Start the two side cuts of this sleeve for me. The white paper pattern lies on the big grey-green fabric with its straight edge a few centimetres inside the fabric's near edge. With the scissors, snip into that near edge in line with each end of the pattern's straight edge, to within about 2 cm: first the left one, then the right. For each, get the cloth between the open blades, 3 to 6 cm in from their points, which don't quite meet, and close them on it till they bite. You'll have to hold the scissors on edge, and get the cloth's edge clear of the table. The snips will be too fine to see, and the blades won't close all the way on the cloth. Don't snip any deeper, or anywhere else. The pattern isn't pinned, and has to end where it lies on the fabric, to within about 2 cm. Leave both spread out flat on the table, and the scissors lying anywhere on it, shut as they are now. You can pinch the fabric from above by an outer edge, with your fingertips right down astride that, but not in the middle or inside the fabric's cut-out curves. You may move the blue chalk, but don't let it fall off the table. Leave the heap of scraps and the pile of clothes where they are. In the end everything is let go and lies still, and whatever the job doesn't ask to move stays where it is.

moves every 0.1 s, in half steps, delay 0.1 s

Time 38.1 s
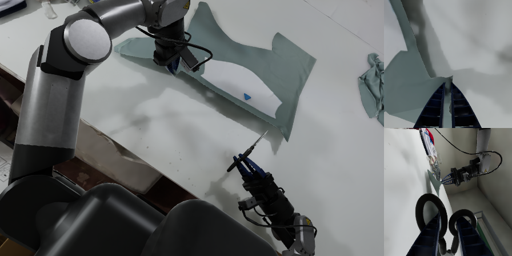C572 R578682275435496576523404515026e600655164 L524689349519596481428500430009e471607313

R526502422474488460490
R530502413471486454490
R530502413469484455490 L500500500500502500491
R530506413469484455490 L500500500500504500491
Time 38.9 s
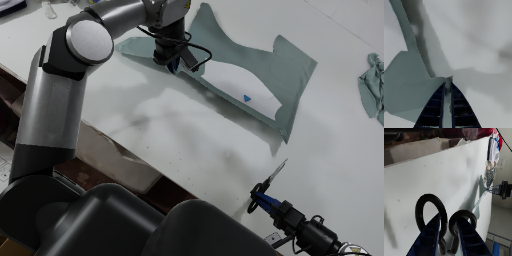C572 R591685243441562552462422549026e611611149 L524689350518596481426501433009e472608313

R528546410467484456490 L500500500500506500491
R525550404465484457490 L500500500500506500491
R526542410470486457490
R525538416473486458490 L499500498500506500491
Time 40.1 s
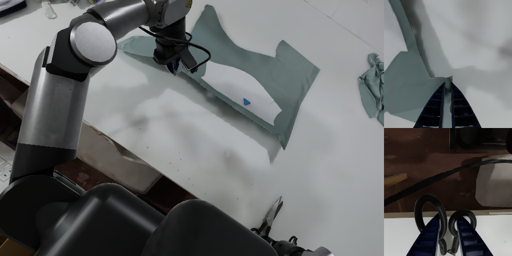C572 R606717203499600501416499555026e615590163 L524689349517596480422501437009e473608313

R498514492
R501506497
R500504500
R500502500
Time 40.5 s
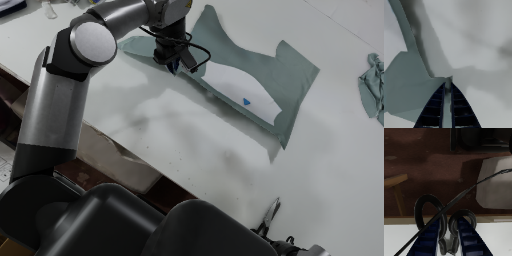C572 R606719202499600500416500555025e616590167 L524689349517596480422501437009e473608313

hold
hold
hold
R499504498500500500514
R499506498
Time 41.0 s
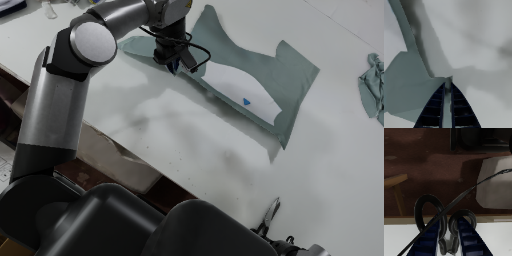C572 R606720202499600500416500555026e616590168 L524689349517596480422501437009e473608313

R500504500
R502502499500500500491
R502506499500500500491
R500510500500500500495
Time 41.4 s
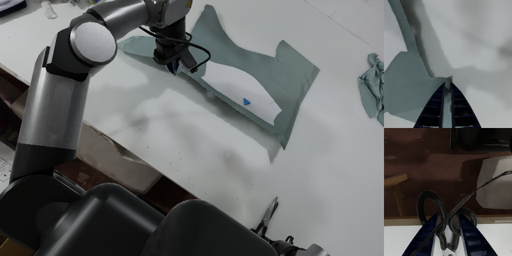C572 R606720202499600500416500554032e617590169 L524689349517596480422501437009e473608313

R500510500
R500510500
R500510500
R500512500
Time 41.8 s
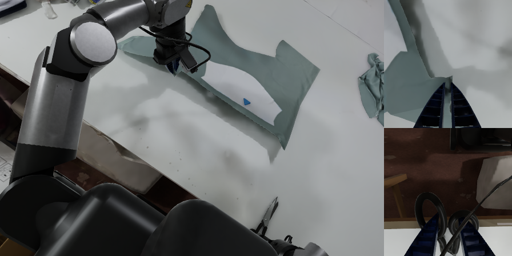C572 R606722202499600500416500555029e617591171 L524689349517596480422501437009e473608313

R502512499
R502510499
R500500500
R500500500
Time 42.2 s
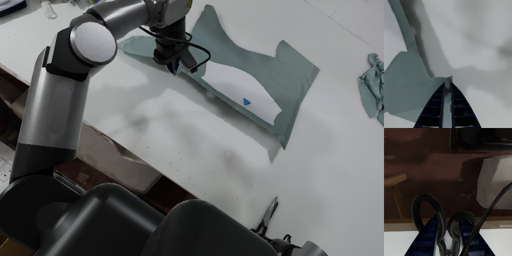C572 R607723202500600500416500555029e618592173 L524689349517596480422501437009e473608313

R500496500
R499494498
R500496500e498498492
hold
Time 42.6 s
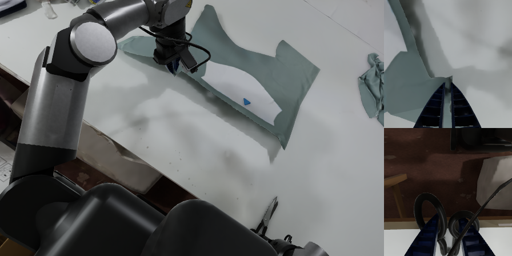C572 R607722202499600500416500554029e618591172 L524689349517596480422501437009e473608313

hold
hold
hold
R499500498500502500471
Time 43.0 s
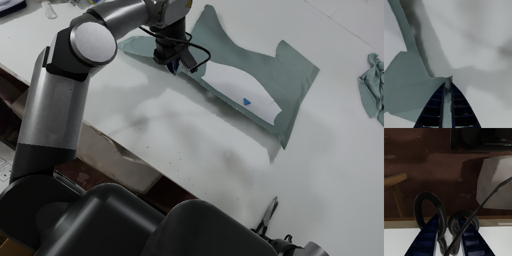C572 R607722203500600500416500554029e617591172 L524689349517596480422501437009e473608313

R497500499500502500471
R498500501500500500476
R500500500500500500476
R500500500500500500476
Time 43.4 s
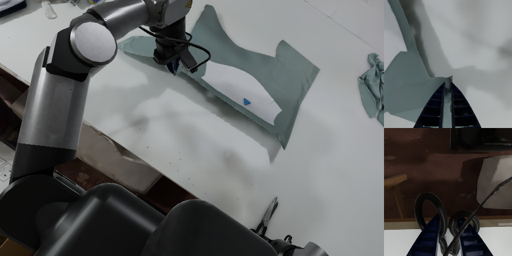C572 R607722202500600500416500555025e617591171 L524689349517596480422501437009e473608313

R497498499500494500490
R495498496500488500490
R498498496500492500490
hold
hold
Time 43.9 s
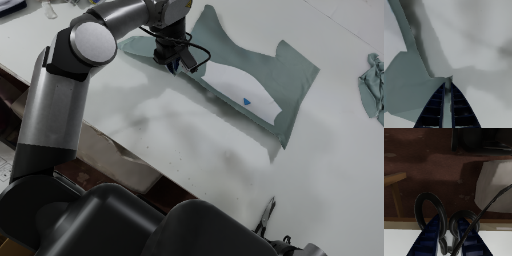C572 R606722201499600499414500550025e617591171 L524689349517596480422501437009e473608313

hold
R501500502502500499514
hold
hold
R500500500500500500491
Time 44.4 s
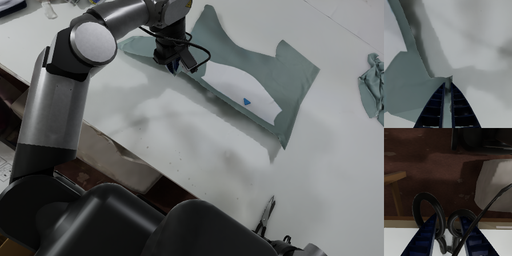C572 R606722202500600500413500550037e617591170 L524689349517596480422501437009e473608313

R500500500500500500490
R500500500500500500494
hold
hold
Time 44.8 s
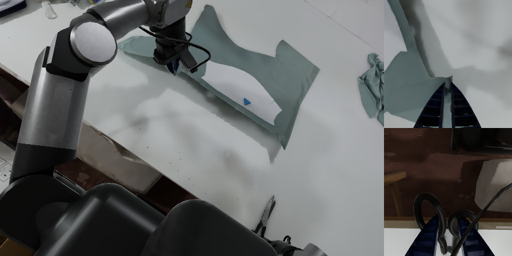C572 R606722202500600500414500550028e617591170 L524689349517596480422501437009e473608313

hold
R500500500500512500500
R499500498500522500500
R499502498500514500500
R499504498
R500504500
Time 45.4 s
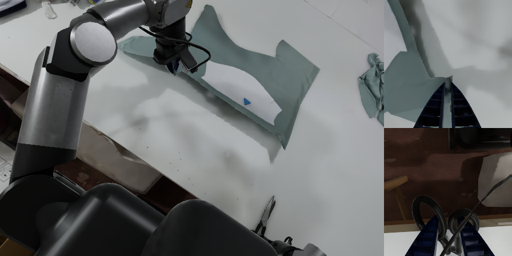C572 R606722202500600500419500559028e617592170 L524689349517596480422501437009e473608313

R500504500
R501504502
R501504502
R503504501
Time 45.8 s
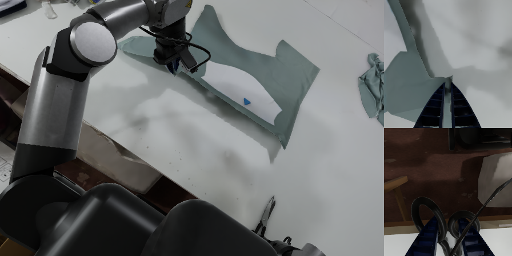C572 R606723201500600500419500559028e617592171 L524689349517596480422501437009e473608313

R502504499
hold
hold
hold
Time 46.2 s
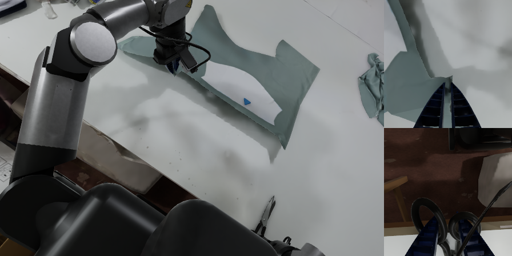C572 R606723201500600500419500559028e618592171 L524689349517596480422501437009e473608313

hold
R501500502500500500472
R501500502500500500472
R500500500500500500476
R500500500500500500476
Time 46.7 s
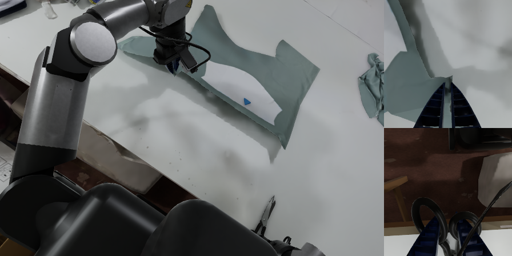C572 R606724201500600500419500558025e617592170 L524689349517596480422501437009e473608313

R500500500500500500476
R500482500
R500462500
R494424519507502508490
R489396534512504514490
R477408574527510529490e445554373
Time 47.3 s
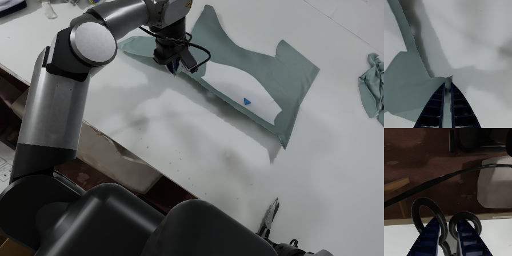C572 R605713200496600498419498558025e613592158 L524689349517596480422501437009e473608313

R472432604539516538490
R482446596534516538490
R478450589531516540490
R477452588531514540490
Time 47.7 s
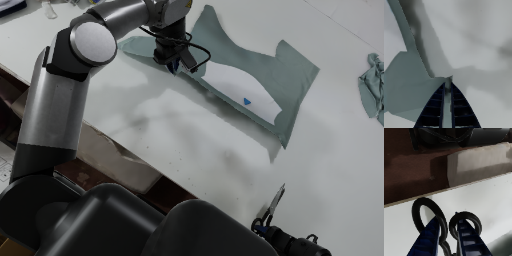C572 R598699218469592523431461561025e607599144 L524689349517596480422501437009e473608313

R476452586531514540490
R478454585531514540490
R475454584531514540490
R472460586529514541490
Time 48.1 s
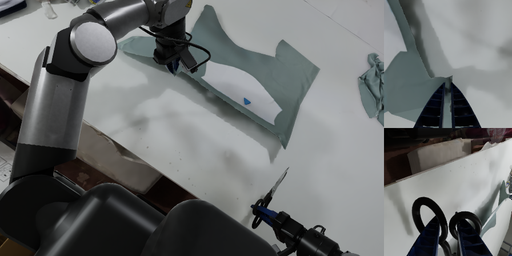C572 R592689236447571546454430555025e610605147 L524689349517596480422501437009e473608313

R467464591533512544490
R466474592536512544490
R465486590533514544490
R465492590533514544490
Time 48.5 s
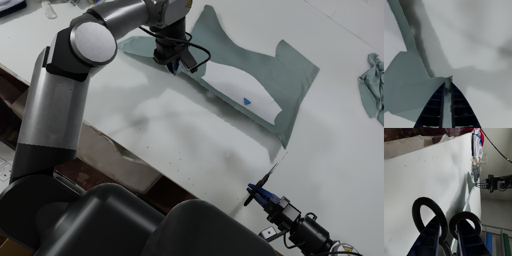C572 R586683254435540565485410540025e608628149 L524689349517596480422501437009e473608313

R465494590534512545490
R468494583530512543490
R471494577528512539490
R478494555522508527490
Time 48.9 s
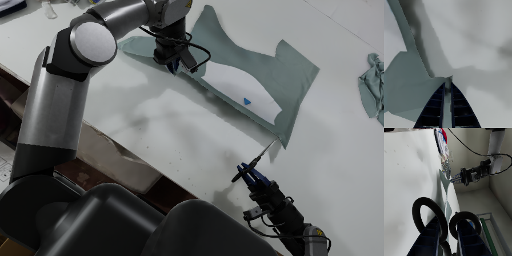C572 R580683270435505576516403520025e600652158 L524689349517596480422501437009e473608313

R485496535514504517490
R493494517507500508490
R495494507
R496494502
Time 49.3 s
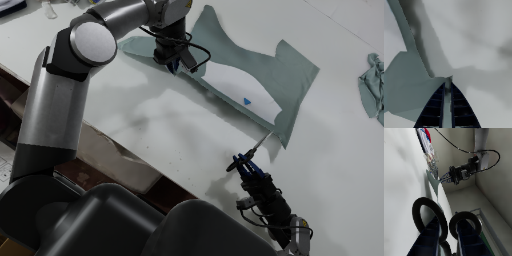C572 R578683277438492578527404512025e595660165 L524689349517596480422501437009e473608313

R497496499
R496494500
R496494502
R498496501
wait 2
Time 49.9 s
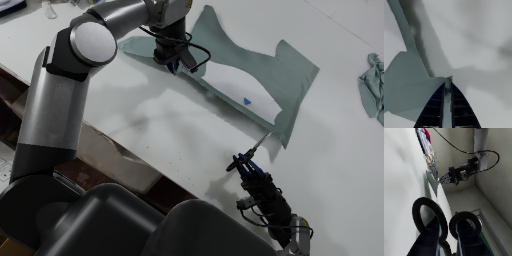C572 R578682277438492578527404511025e595660165 L524689349517596480422501437009e473608313

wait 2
R503500501500500500535
R506502503500500500535
R514504504500500500528
R519502506503500501508
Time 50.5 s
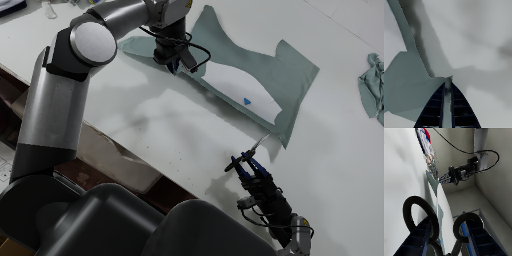C572 R579683277437492578527404511054e595661166 L524689349517596480422501437009e473608313

R515502506
R510502506
R505500502
hold
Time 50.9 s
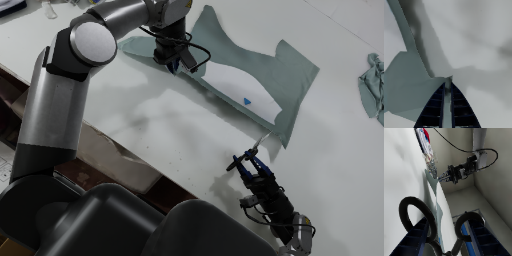C572 R581683278437491577527404510058e596661168 L524689349517596480422501437009e473608313

hold
hold
R511502503498500501500
R521504505
R532508512496502502500
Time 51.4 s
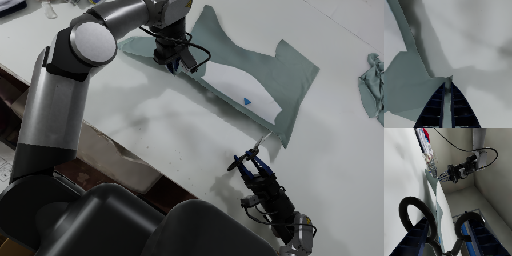C572 R582683278437491577528405511058e596661170 L524689349517596480422501437009e473608313

R538514520
R538518527
R535520531
R530518527
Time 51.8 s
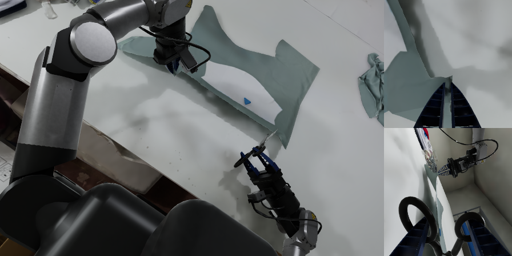C572 R590686282438491578529405512058e598661177 L524689349517596480422501437009e473608313

R527516524
R519512517
R511508512
R503506505
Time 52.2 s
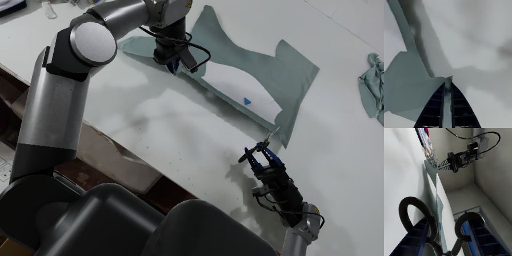C572 R595689286438491578529405512058e599661187 L524689349517596480422501437009e473608313

R499504503
hold
hold
hold
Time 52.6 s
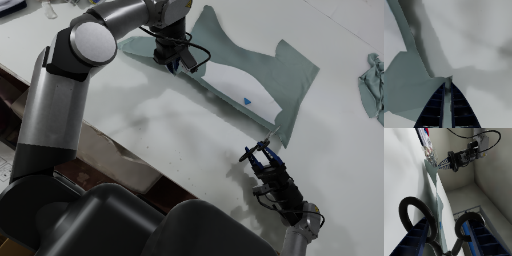C572 R595689286438491578529405512058e599660188 L524689349517596480422501437009e473608313

R497502499498500501495
R500500500500500500495
R499502498500500500490
R502502499500500500490
R500500500500500500490
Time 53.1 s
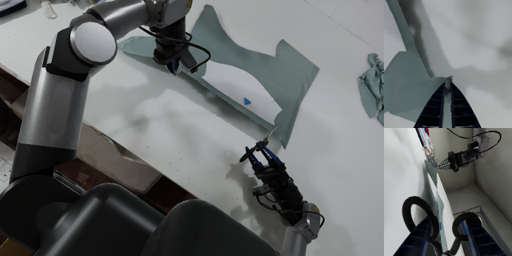C572 R595689286438491578529405512049e599660188 L524689349517596480422501437009e473608313

R501500502500500500490
R500500500500500500490
R500500500500500500490
R500500500500500500490
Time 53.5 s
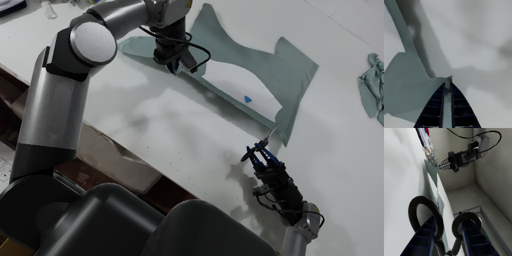C572 R595689286438491578529405512036e599660189 L524689349517596480422501437009e473608313

R500500500500500500490
R500500500500500500490
R500500500500500500490
R500500500500500500490
